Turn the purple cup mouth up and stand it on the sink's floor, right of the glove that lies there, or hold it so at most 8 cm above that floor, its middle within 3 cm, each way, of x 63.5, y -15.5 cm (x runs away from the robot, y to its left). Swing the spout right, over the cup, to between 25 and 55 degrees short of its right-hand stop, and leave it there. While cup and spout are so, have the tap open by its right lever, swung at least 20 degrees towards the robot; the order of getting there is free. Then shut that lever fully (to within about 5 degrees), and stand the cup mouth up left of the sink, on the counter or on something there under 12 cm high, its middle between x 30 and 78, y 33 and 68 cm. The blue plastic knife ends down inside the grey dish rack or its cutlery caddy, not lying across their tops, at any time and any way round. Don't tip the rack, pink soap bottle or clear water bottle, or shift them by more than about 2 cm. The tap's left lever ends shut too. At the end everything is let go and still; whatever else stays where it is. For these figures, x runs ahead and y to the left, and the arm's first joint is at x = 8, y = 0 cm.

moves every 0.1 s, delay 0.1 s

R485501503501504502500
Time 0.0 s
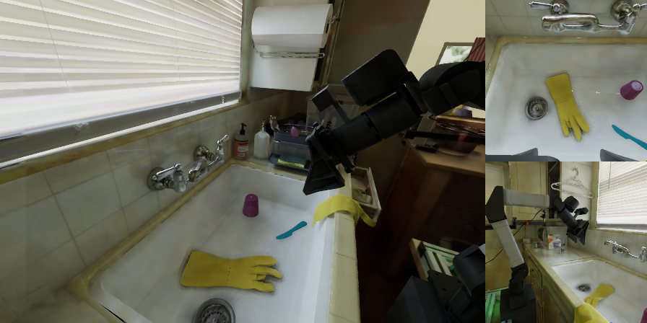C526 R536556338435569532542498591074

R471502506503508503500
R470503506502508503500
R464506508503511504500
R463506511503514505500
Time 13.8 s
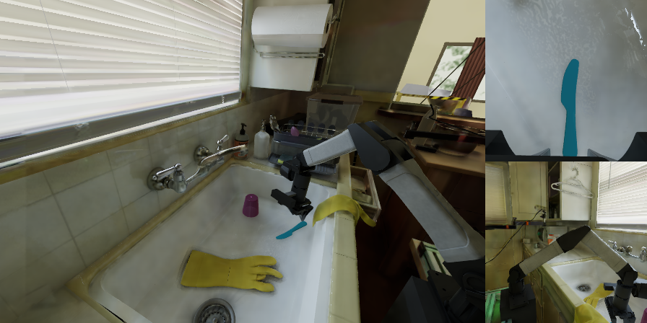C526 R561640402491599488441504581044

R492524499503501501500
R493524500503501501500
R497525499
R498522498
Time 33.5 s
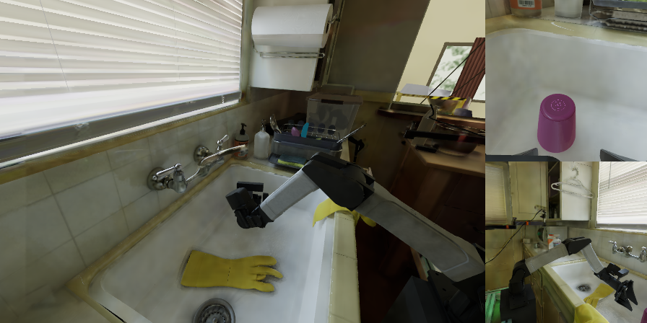C526 R517633411520527594598492482074

R481491503504500506500
R482489504504500506500
R484486505505500507500
R485484505505500507500
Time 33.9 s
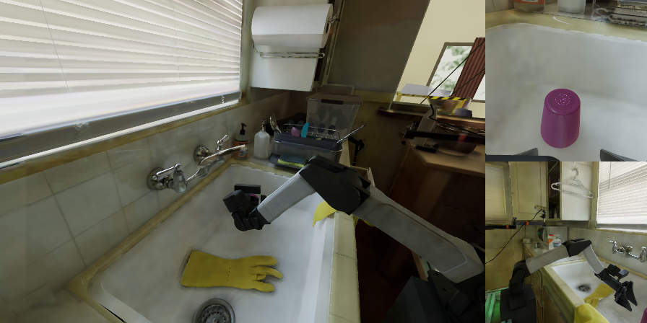C526 R516635411520528594598491482074

R486483505505500507500
R486483505505500507500
R486483505505500507500
R487484505504500506500
R489487504504500505500
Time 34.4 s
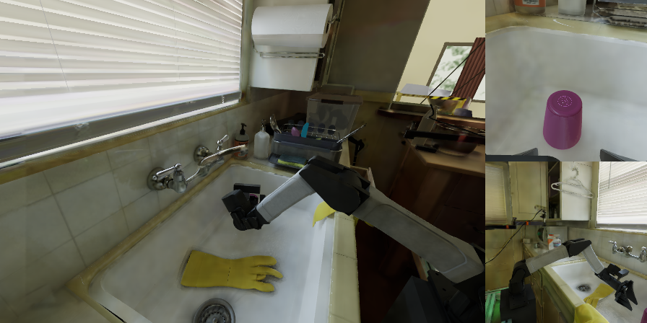C526 R514633411520526594598494481074

R493491503503500504500
R498495502
R500497501
hold
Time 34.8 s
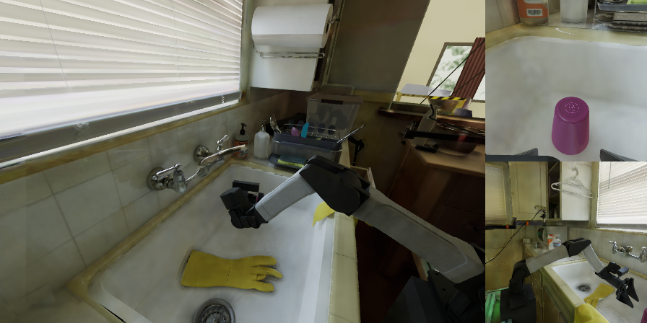C526 R512631412519524595598498481074

hold
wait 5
R505505512
R509510524
R509514532
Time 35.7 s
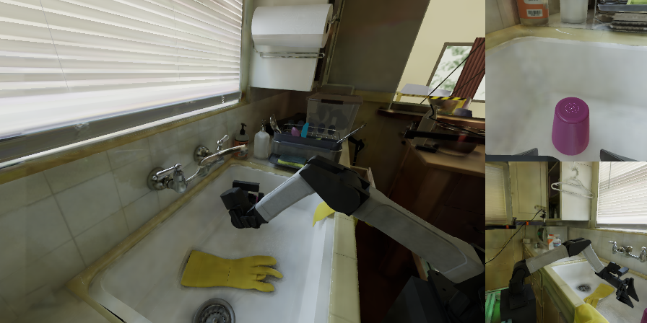C526 R512631413519524595598498481074

R509518536
R506519526
R501519518498496499500
R497516515498496499500
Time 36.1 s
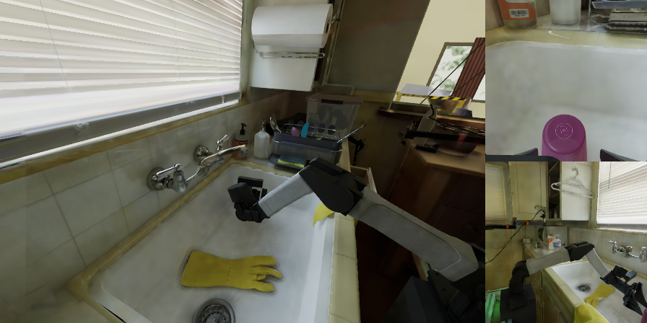C526 R518634424522524595597498477074

R493514514498496500500
R495512511499496500500
R498513510498497499500
R502515510498498498500
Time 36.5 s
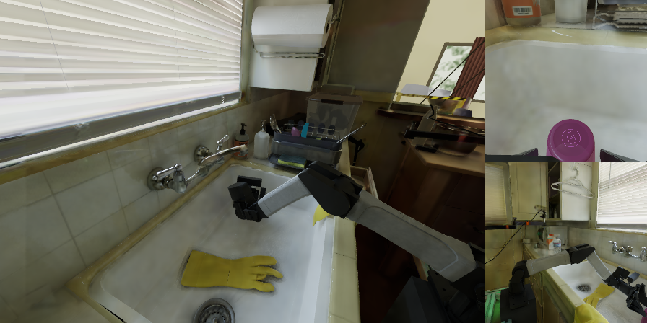C526 R516634427520523595598499480074

R502516510498498499500
R502516509497498498500
R502516509497497498500
R500515508498497498500
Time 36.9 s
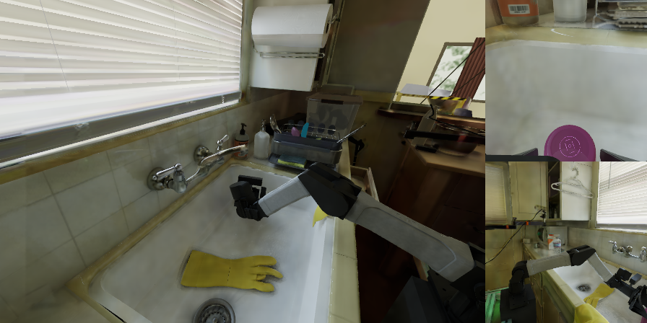C526 R516635430520523595598500480074

R500515505497497498500
R500515502498498498500
R499514501498498499500
R499513500498498499500
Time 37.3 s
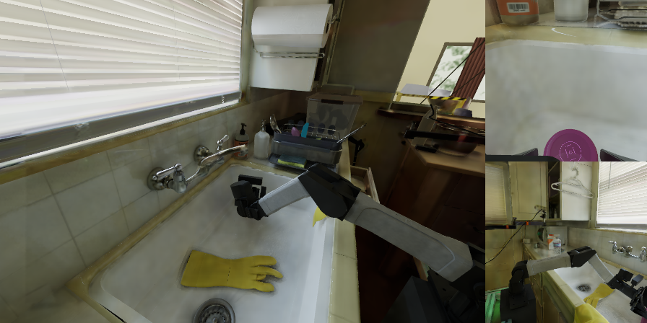C526 R516636431520523595598499480074

R499512501498498499500
R500511500498498499500
R501508500
R501504500
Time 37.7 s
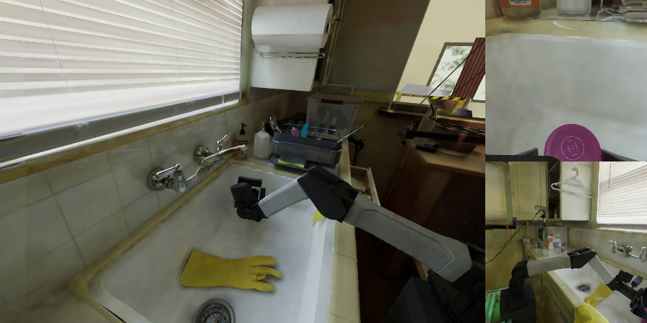C526 R516639431518525595598499482074

hold
hold
hold
hold
R500499500500500500460
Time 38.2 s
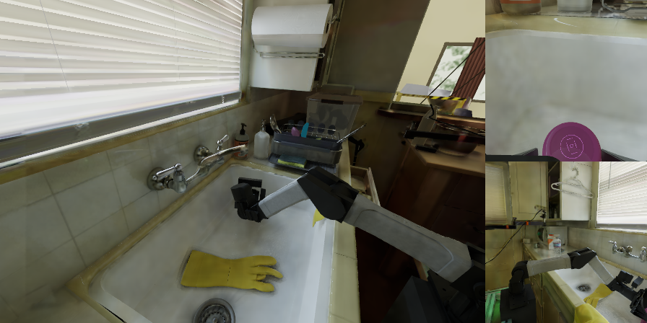C526 R516639431518525595598498482074

R500499500500500500460
R500499500500500500460
R500499500500500500460
R500499500500500500460
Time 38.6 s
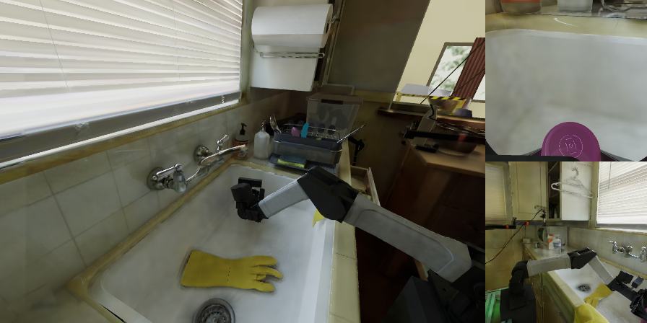C526 R516639431518525595598498482062

R500499500500500500460
R502482495495502502490
R505465491489503505490
R508458485484504507490
R507452484483506511490
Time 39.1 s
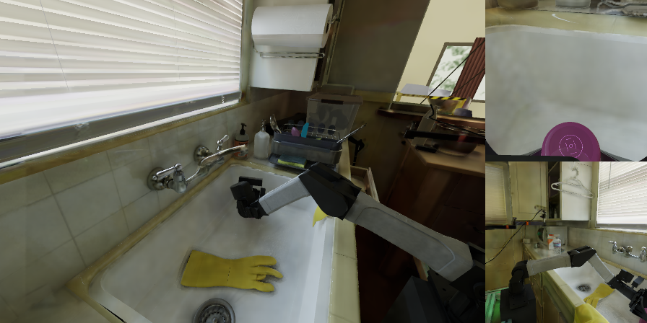C526 R518637428519534592598496481062

R507461483482507514490
R509477478479508515490
R511492474477508514490
R512498471475508515490
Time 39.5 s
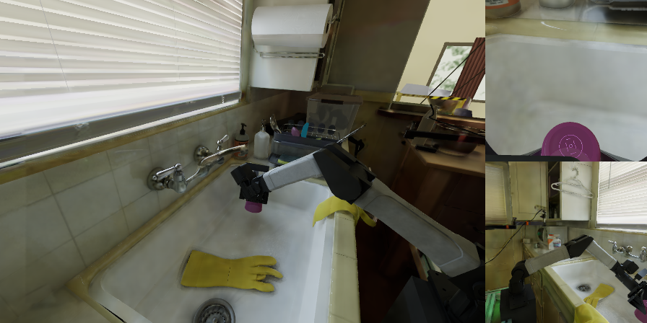C526 R521630423521553582597503474062

R511496471475508515490
R507488473476508517490
R503481475478509518490
R500477477479509519490
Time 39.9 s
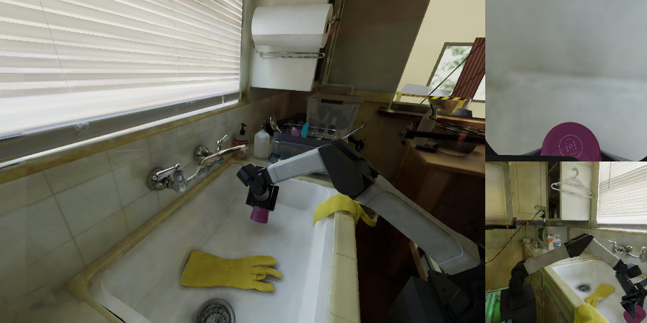C526 R528637414521575562594502465061

R498476477480509519490
R498478477479508519490
R499479477479508519490
R500481476478508518490
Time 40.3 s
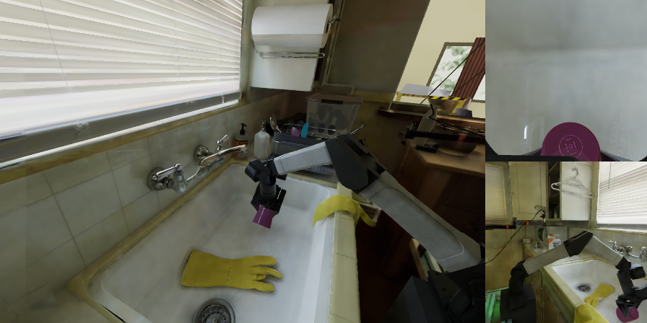C526 R531637406515590541590505456061

R501482475478509518490
R501483473478508517490
R501484472478508517490
R501484472478508516490
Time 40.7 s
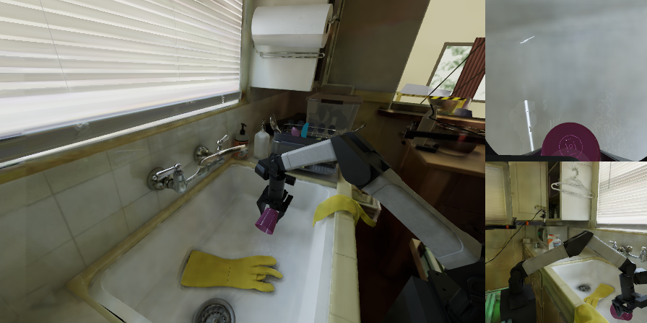C526 R534638399505598517585505447061

R501484472478508516490
R501484473478508516490
R501488474478508516490
R501491475479507515490
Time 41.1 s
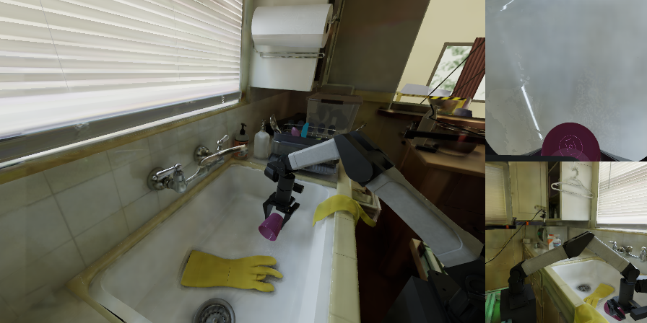C526 R537638391491599491579502439061

R499500481483506513490
R497509485486504509490
R497516487489503507490
R497517489492502504490
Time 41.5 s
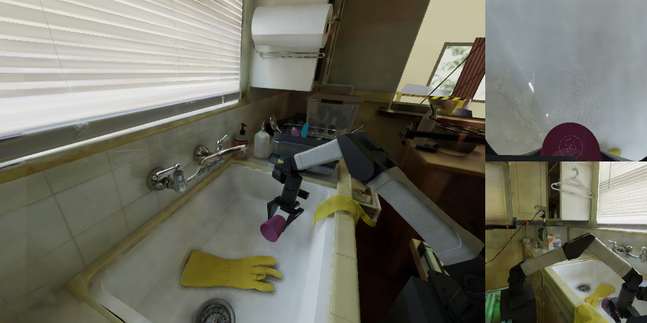C526 R537639388482596480576501435061

R497513493494501503490
R496508499497501503490
R496508501498501503490
R498508502498501503490
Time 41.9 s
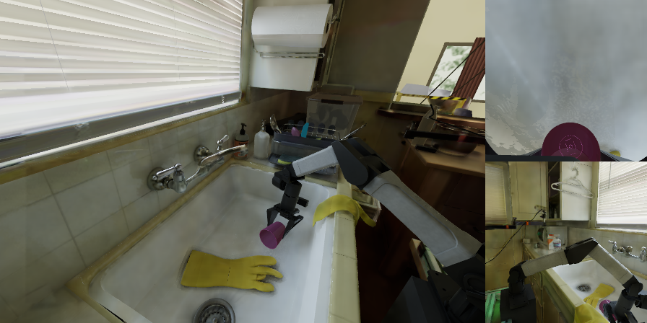C526 R537643386481595475575498434061

R498509501498501503490
R498510501499501503490
R498506501
R497504502
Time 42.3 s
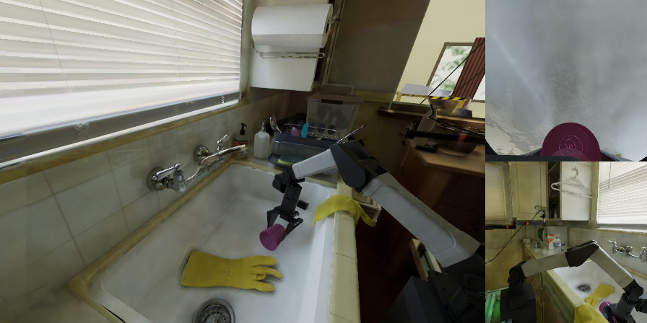C526 R537646386479594473575497434061

R497502502
R498502502
R498502502
R498502502
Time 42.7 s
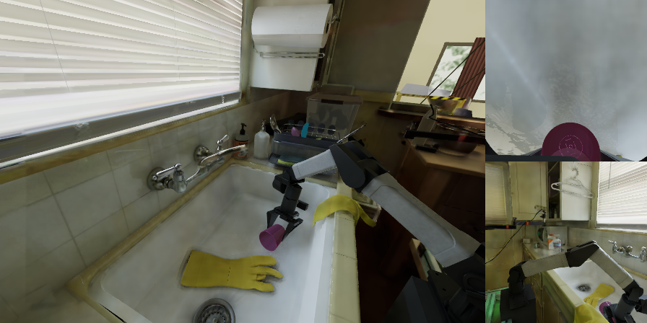C526 R537646386479594473575498434061

R499502501
R500502500
R501502499
R501502499
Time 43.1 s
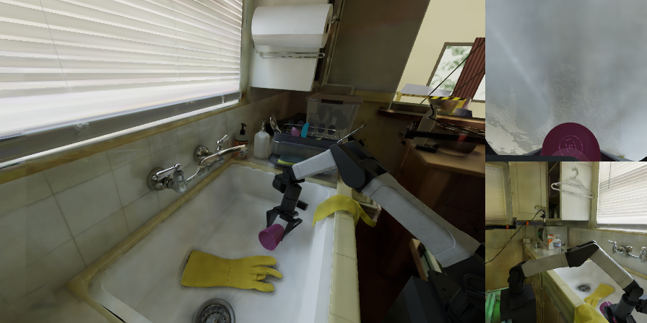C526 R536646387477594474575500434061

R501502498
R501502497
R501501497
R501500498
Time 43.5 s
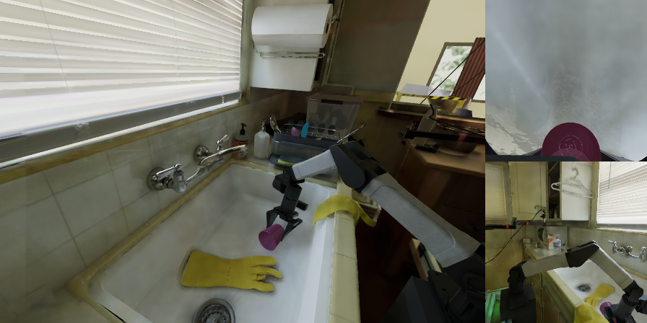C526 R536646387477594474575500434061

hold
hold
hold
R499499501500500500514
